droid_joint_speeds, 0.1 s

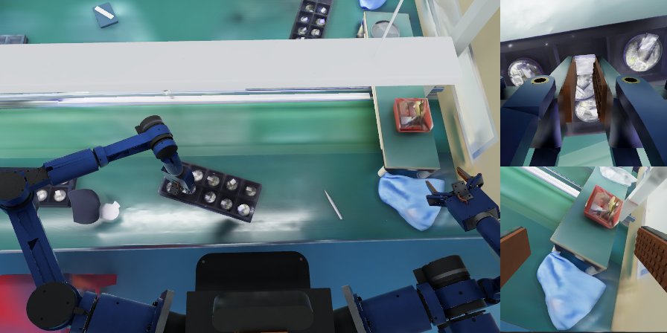R joints 85 -89 -152 76 116 -35, 324 -506 358, 80 3 -60, 30 -89 35, 75. L joints 1 47 -90 82 -73 -33, 402 226 79, 1 -1 -100, 46 89 0, 12. Camera -14 21 1295, 38 -1 -93, -2 -100 0

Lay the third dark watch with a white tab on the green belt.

[0.00, 0.00, 0.00, 0.00, 0.00, 0.00, 0.00, 0.02, -0.06, -0.05, -0.01, 0.07, 0.05, 0.94]
